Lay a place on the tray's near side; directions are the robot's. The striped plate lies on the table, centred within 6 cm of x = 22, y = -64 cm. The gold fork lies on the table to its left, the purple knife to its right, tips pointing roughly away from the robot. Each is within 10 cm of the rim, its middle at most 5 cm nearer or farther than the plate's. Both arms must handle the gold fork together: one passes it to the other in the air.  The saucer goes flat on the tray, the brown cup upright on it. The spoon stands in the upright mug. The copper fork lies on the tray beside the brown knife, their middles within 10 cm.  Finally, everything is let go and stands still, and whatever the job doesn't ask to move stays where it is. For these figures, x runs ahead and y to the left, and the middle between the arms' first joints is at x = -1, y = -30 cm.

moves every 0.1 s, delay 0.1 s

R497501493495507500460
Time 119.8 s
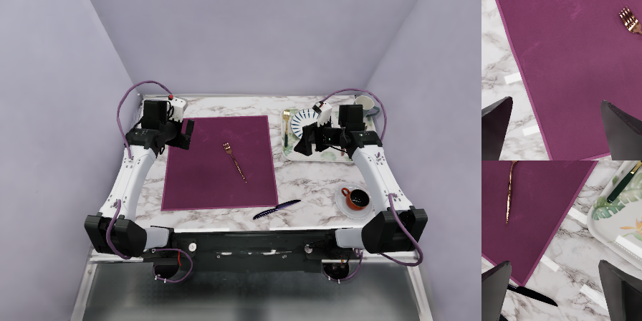C560 R555686374441561553578526557085 L443682378514569571596508473086

R494502486490514501460
R490505478486520501460
R488504472484524502483
R490505472484526502488
R492508474483528502500
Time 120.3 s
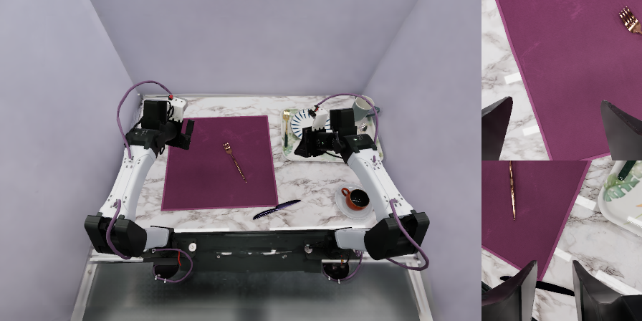C560 R551688368448568552585533542032 L443682378514569571596508473086

R493513476483529502500
R493517477482530502500
R493519478483530502500
R494519479483530502500
R494520479484530502500
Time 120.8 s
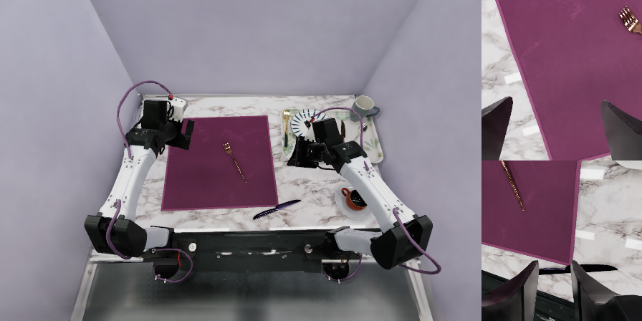C560 R545695358462579548592539509031 L443682378514569571596508473086

R493520480484530502500
R493521479484529502500
R493521480484529502500
R493523480483529501500
R492525480483529501500
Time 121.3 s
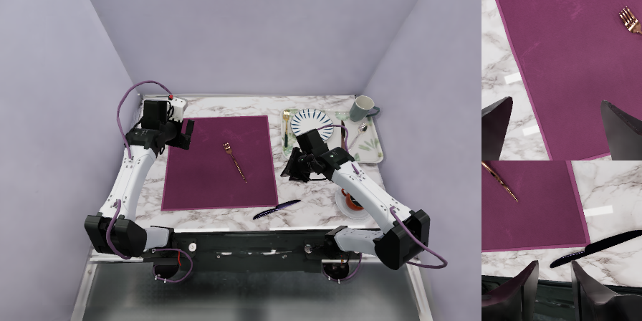C560 R541703349473588540589539475031 L443682378514569571596508473086

R491527480482528500500
R492528479482528500500
R492526479482528500500
R491526478482528500500
R491525478482528500500
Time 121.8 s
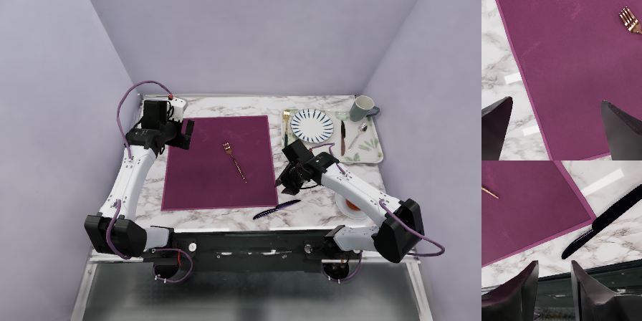C560 R536712340480595526577531444031 L443682378514569571596508473086

R490526477481528500500
R490525476481528500500
R489523476481526500500
R492517481485520500500
R493514483487518500500
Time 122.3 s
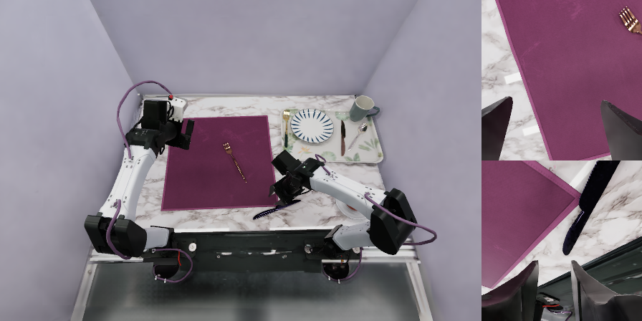C560 R531722332486598511557517420031 L443682378514569571596508473086

R494511484489516500500
R494511484489514500500
R495510486490512500500
R496508490492510500500
R497508491494508500500
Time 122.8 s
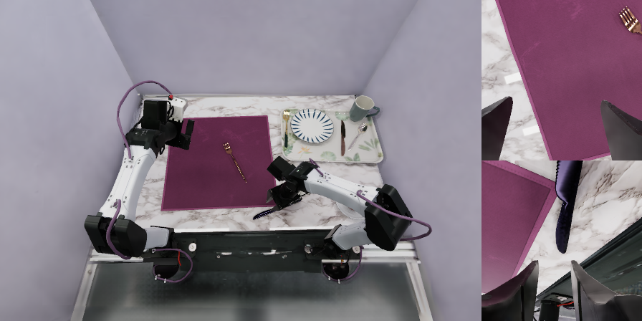C560 R529725328487599501544507411031 L443682378514569571596508473086

R497507491494506500500
R497508490494505499500
R498508490494504499500
R498507492495503499500
R499505494497503499500
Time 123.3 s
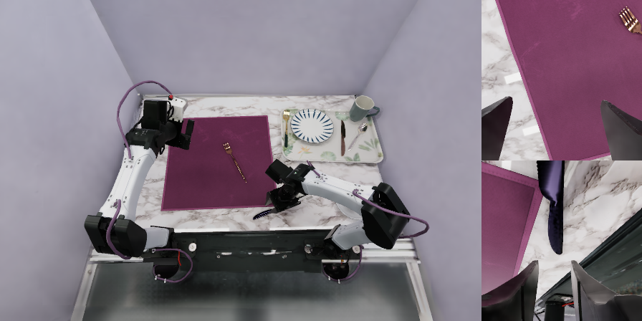C560 R528728325487599497539502408031 L443682378514569571596508473086

R500503496498502500500
R500502497
R501502497
R500501497
R500500498
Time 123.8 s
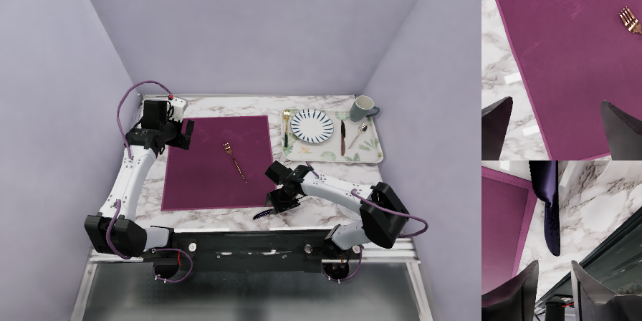C560 R528728324487599496538501408031 L443682378514569571596508473086

R501500498
hold
hold
R496507501500502500500
R492513504501504501500
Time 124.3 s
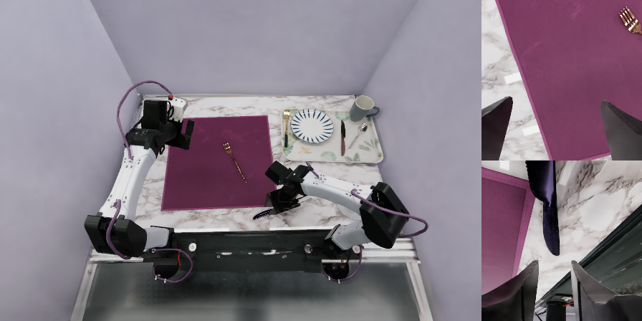C560 R528729324487599495537501407031 L443682378514569571596508473086

R491520505501504501500
R491521506501504501500
R492515506502503501500
R493512506
R494510505
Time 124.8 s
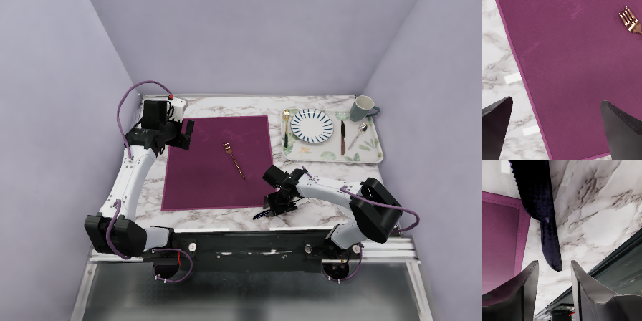C560 R526735324487599495534500406031 L443682378514569571596508473086

R497511504
R498509504501500500500
R499508503
R499508503
R500509501500500499500
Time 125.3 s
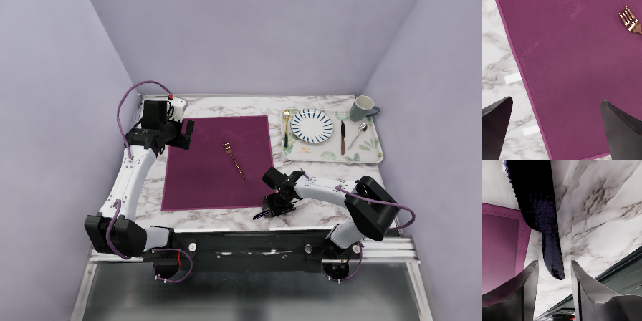C560 R525738324487599495534500406031 L443682378514569571596508473086

R501508501
R500506502
R500506502
R500506502
R501506502
R501506502
R501506502
R501506502
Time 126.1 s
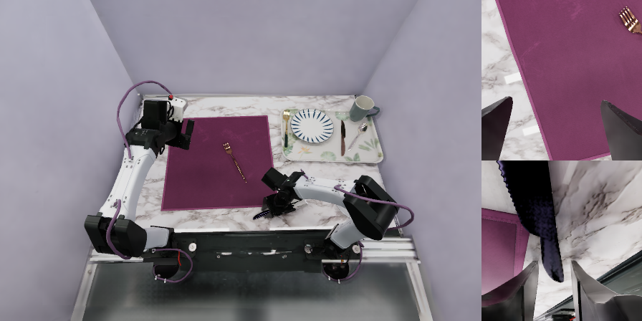C560 R525739324486599495533500406031 L443682378514569571596508473086

R501506502
R501506501
R501506502
R501506502
R501506502
R501506502
R501506502500500499469
R501506502500500499469
R501506503501500499480
R501506503502500499482
R501506503502500499482
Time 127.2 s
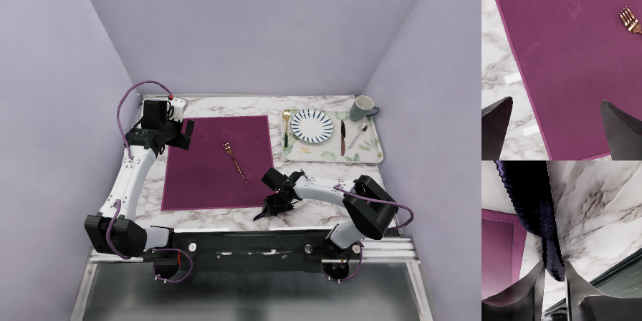C560 R525739324486599494534499406018 L443682378514569571596508473086

R501506503502500499482
R501506504
R501506503
R501506503
R501506503
R501506503
R501506504
R501506504
R501506504
R501506503
R501506503
R501506503
R502506504
R501506504
R499496506503495500490 L509501496498499497460
R497487508505491502490 L518502493496497495460
R506481509505486501490 L531502489494496492460
R514476509504482500490 L541501486493496490475
R519473510503482500490 L539499488493495490479
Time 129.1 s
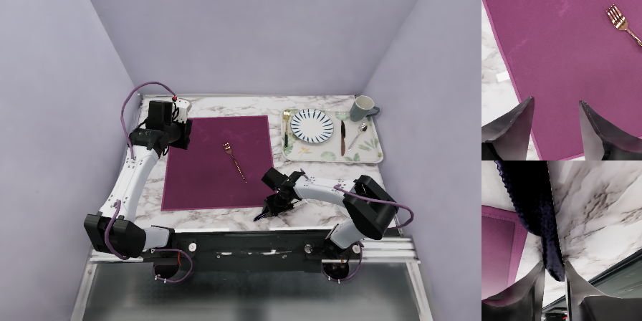C560 R526739324486599494540500408018 L449683375517571568596503473038

R529472510503481500490 L538497489494495490490
R537474509502480500490 L538496491494494490500
R544476509501478499490 L540497490494495489500
R534479506501482499490 L530496494496495492500
R533478506501481500490 L529498494496495492500
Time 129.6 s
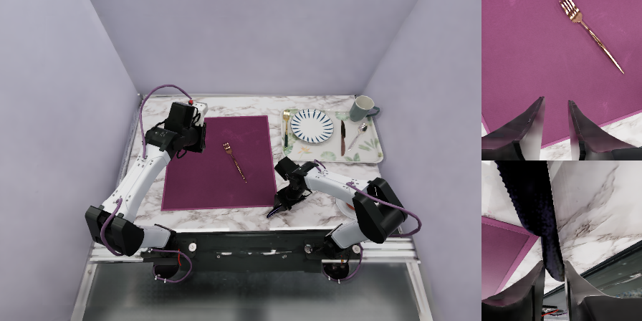C560 R538734328489599491553499415018 L466684370526575561596489473023

R535476506501480501490 L532498494496495491500
R542474510501480501490 L540498493496496490500
R533477509502484501490 L532497495497496492500
R532476508502482501490 L533497497497496491500
R534475508502481501490 L534497498498495490500
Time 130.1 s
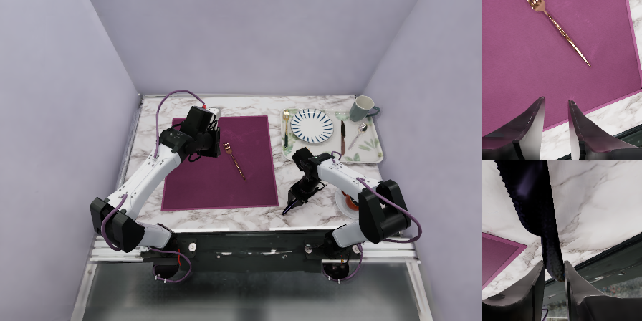C560 R551730330490599488565497424018 L478687365532577555594479475023

R541472512503480501490 L542499497498496489500
R533477511503484500490 L535497500499497491500
R533478508502483499490 L535499500499496490500
R535477507501481499490 L536501501498496490500
R542475511501481499490 L544502498498496488500
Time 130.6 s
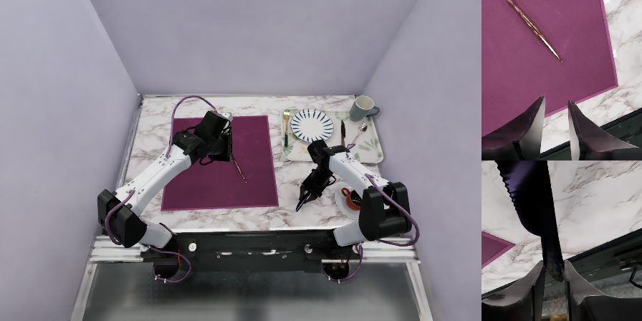C560 R562724334490599488575500434018 L490689362538578550593470478023

R536480509501485499490 L537501499499498490500
R536481507500483498490 L537502499498497490500
R537479505499482499490 L538504498498497489500
R544475510500481499490 L545508495496497488500
R549474513501481498490 L551510491495499487500
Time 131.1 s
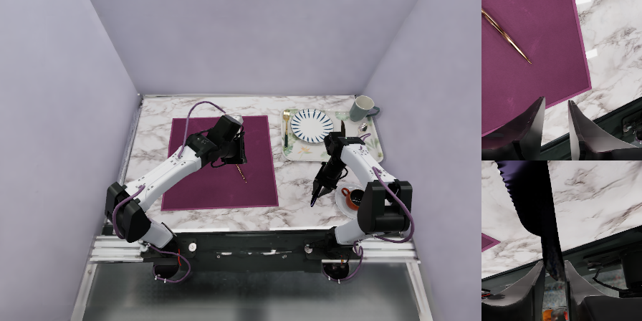C560 R574719339490599487584501445018 L503692359544576547590460481023

R549474510500479498490 L551511491494498487500
R548475509499479498490 L550511492494498487500
R549476508499479498490 L550510491494498486500
R549476508499478498490 L551510490494499486500
R549476508499478499490 L551509490494499486500
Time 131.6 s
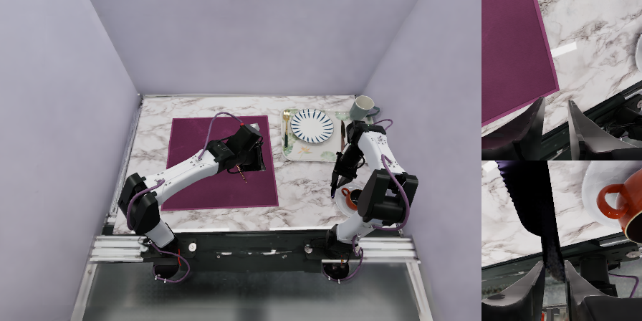C560 R590713345493599488591502460018 L520697354552575542585449485023

R550479509499478499490 L552509490493499486500
R550482510499478498490 L552508490493499486500
R551484509499478498490 L553505490493499485500
R537486505499483498490 L540497494496499487500
R537490505500483498490 L542494495497499486500
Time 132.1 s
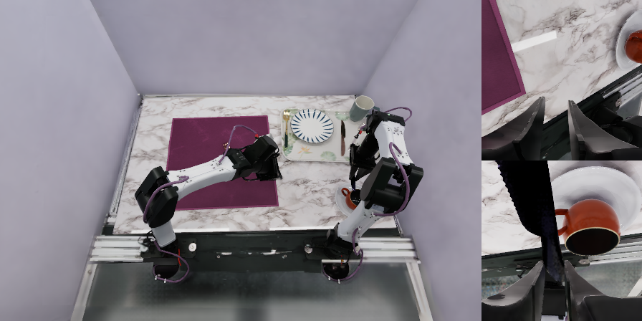C560 R607709352495599487598502478018 L536706349559574534580440491023

R539493506500484498490 L545491495497499485500
R546495510500483498490 L552493493496499484500
R547499511500484498490 L557497489495500484500
R543501509500485497490 L557497488494500484500
R537501507500486497490 L556495490494499483500
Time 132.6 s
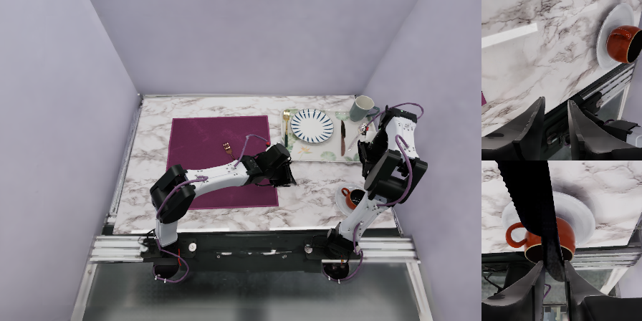C560 R621711356497599487600502492018 L550711345565570530574433496023

R531498507501489497490 L557493491494499483500
R527496508502492497490 L557492491494499483500
R523495507503494497490 L556492490494499483500
R518494505503495497490 L556493488494500483500
R514493503502496497490 L554493488494500484500
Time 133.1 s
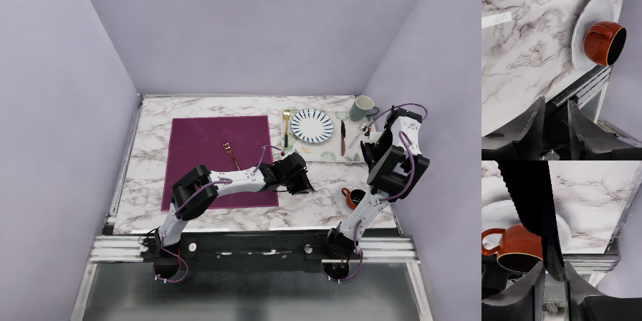C560 R628714357497599485600503501018 L567716340573564525565424504023

R512492503502497497490 L552492489495500485500
R511491503502498497490 L540489492496500487500
R510491503502498497490 L534487493497500488500
R510491503502498497490 L530487495497500489500
R509492501502498497490 L530487496498500489500
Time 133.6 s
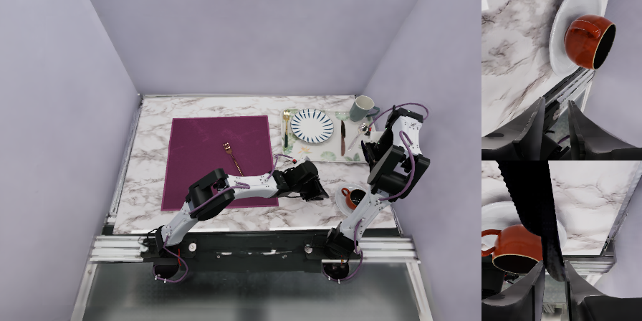C560 R629714358498599486600502502018 L580719336578559521558419509023

R505495499 L528489494498501490500
R502497498 L523491493499501492500
R500498499 L520489495499501492500
R499498499 L518488496500501492500
R499498499 L518488497500501493500
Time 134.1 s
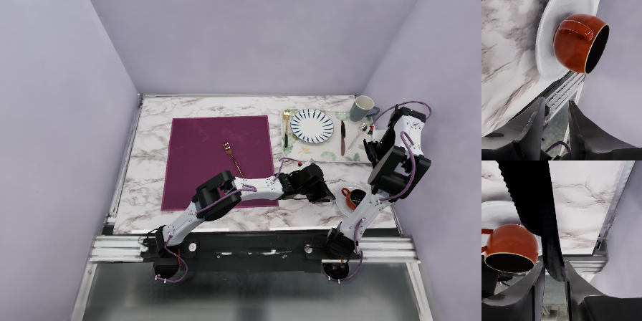C560 R631713358500599487600500504018 L586720335581556520554417512023

R499498499 L518489496500501493500
R499498499 L519490495500501493500
R499498499 L515491495500501494500
R499498499 L513490497501501494500
R499498499 L511488499501501495500
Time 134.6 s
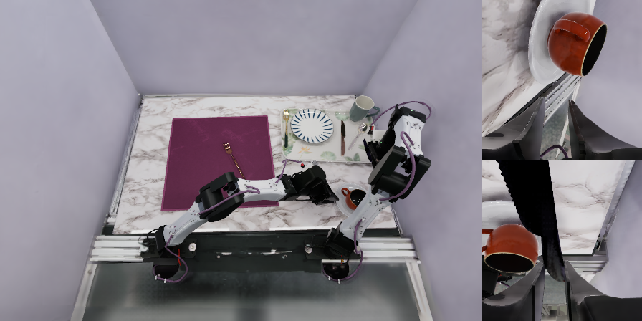C560 R631713358500599487600500504018 L589721334582554519553416513023

R499498499 L510486500501501494500
R499498499 L510486500501501494500
R499498499 L509488499501501495500
R499498499 L508489499501501495500
R499498499 L506492499501501497500
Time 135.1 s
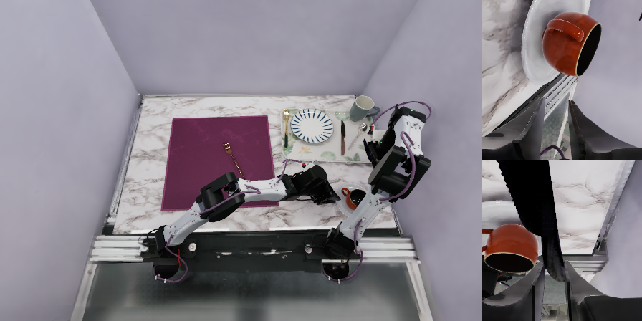C560 R631713358500599487600500504018 L591719334583552519551415512023

R499498499 L503496498
L501499498
hold
L499502500
L499502500
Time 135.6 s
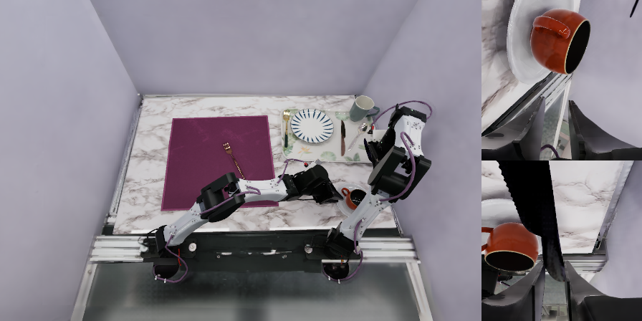C560 R631712358501599488600500504018 L592717333585550519549413511023

L499502501
L499502501
L499502501
L499502501
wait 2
L501509500500500499500
L503516500
L505528499
L505536498
L504529498
L505524498
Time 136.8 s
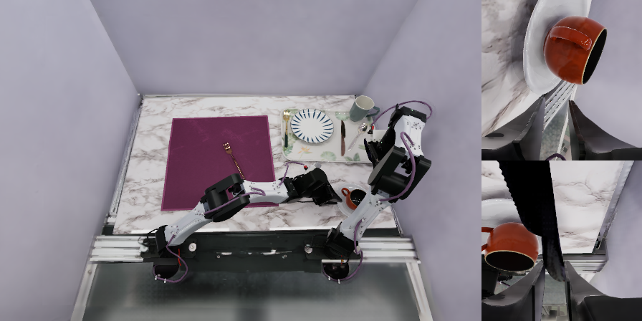C560 R631712358501599488600500504018 L594725334585550518549413512023

L507516498500500500500
L507509499
L509507500
L510504500
L511502501
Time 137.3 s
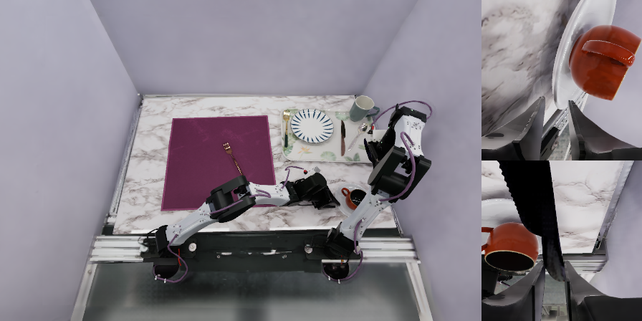C560 R631712358501599488600500504018 L595733333584552518550414512023

L509502500
L508503500
L508502501
L509502501
L507503501
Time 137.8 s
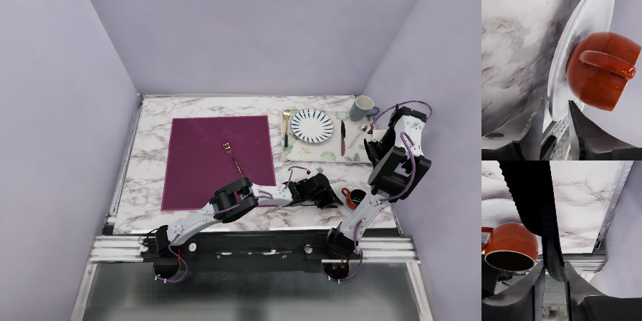C560 R631712358501599488600500504018 L599734334585549518548413511023

L503504499
L501504498
L499503498
L499503498
L499503498
L499503499
L499503498
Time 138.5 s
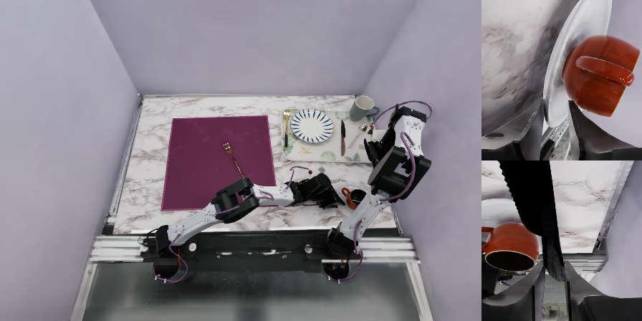C560 R631712358500599487600500504018 L601735334585549518548413511023

L499502499
L499501500
hold
L500500502
L500500502
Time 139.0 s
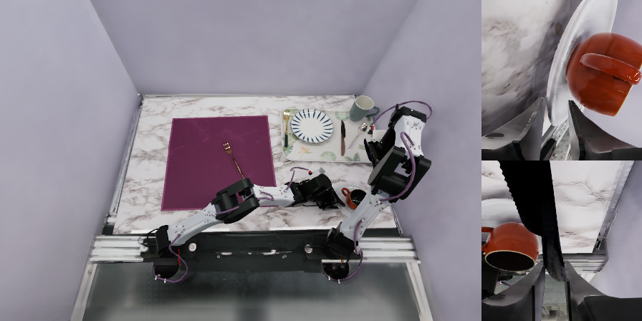C560 R631712358500599487600500504018 L600735333585551517549414512023

L500499502
L500499502501499499478
L500499502501499499478
L500499502501499499486
L502495501
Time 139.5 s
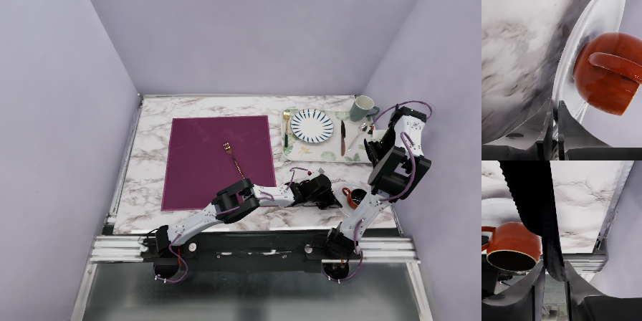C560 R631712358500599487600500504018 L600736333584552517550414512005

L502495501
L502495501
L501495501
L501496501
L501496501
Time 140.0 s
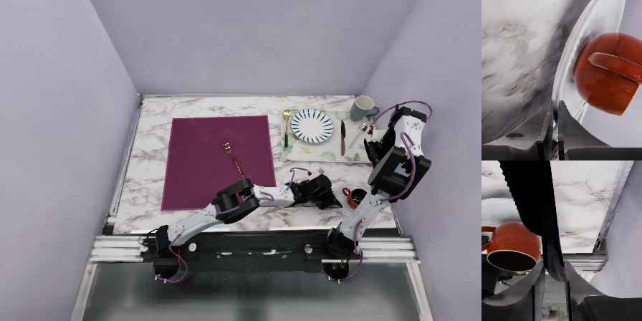C560 R631712358500599487600500504018 L600736333584552518550414512005

L501495501
L501496501
L501496501
L501496501
L501496501
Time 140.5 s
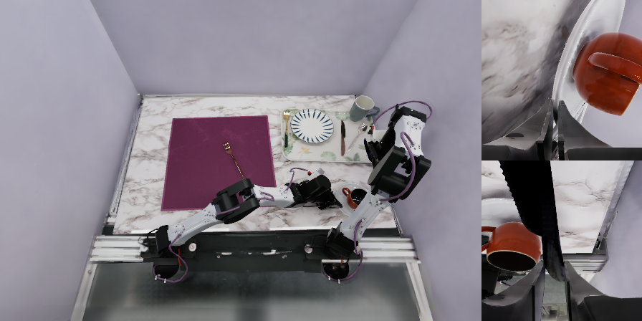C560 R631712358500599487600500504018 L600737333584551518550414512005

L501496501
L501496500
L501496500
L501496500
L501496500
L501486502500499499496
L501476503500497499496
L492470506500495499496
L484463509500493500496
L471460517500491499496
L466457521500491497496
L470455524500492495496
R500503496 L471455531501491492496
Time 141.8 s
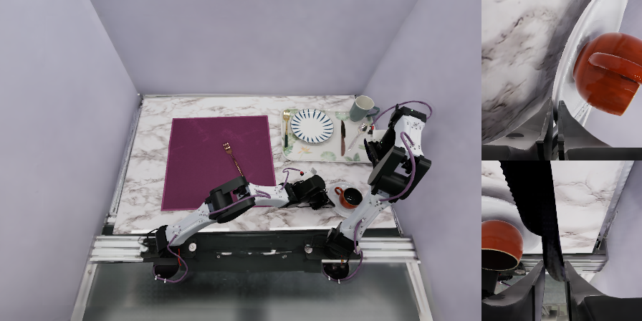C560 R631712358500599487600500504018 L591736334580556523554417515005

R500506493502500499490 L472455533502491490496
R501506491503500498490 L474454528503493489496
R502511488505500497490 L473454527503493489496
R503516487507499495490 L473454527503493489496
R503520487507499496490 L476454525503494489496
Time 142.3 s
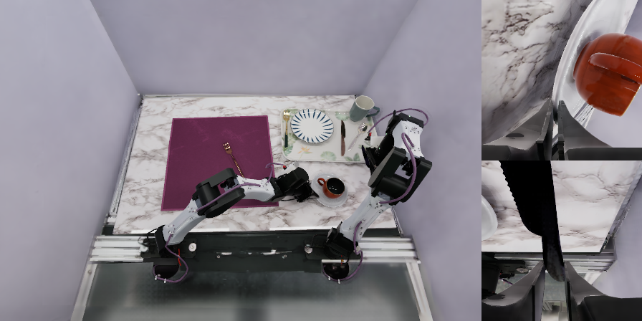C560 R629716352499599484600502503018 L576735343576558530554419521005

R503525486506498496490 L475453527503494489496
R505528488506499496490 L474453528504494489496
R505527490506499496490 L476454525504495489496
R505523494505499496490 L474455526504495489496
R506519499505499496490 L475454526505496488496
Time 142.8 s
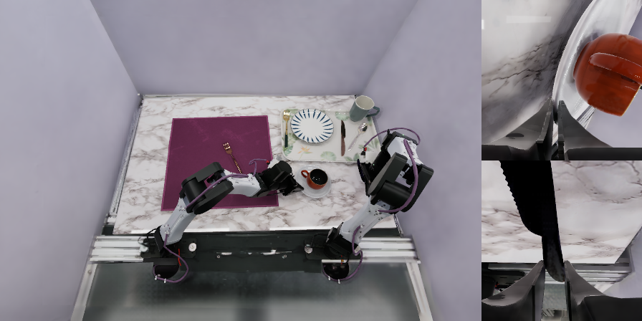C560 R627727342497599484600503503018 L561734352572559537553419527005

R507516502505498496490 L477456523505496488496
R507514503505499496490 L475457524505496489496
R507514504504499496490 L475457524505497489496
R507512505504499496490 L477458521505498490496
R506512505503499497490 L475459522505498490496
